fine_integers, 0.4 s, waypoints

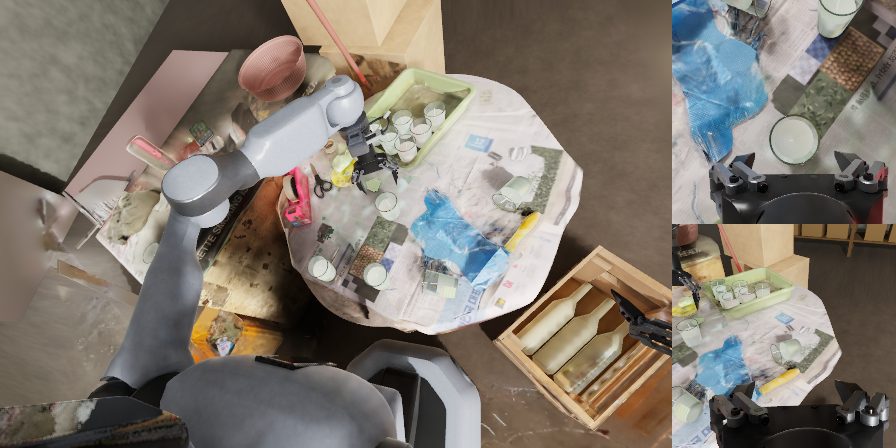R 299 -458 307, 76 29 -58, 35 -94 0, 90. L 574 12 138, -20 -7 -98, -31 95 -1, 89. Camera 151 -217 868, 36 40 -84, 17 -91 -37
29915,-45845,30711,-26122,-4700,-13436,8980,57431,1222,13757,4574,-28984,585,8928

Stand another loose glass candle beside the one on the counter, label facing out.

29915,-45845,30712,-26122,-4700,-13436,8980,55588,857,5047,4570,-29056,484,8964
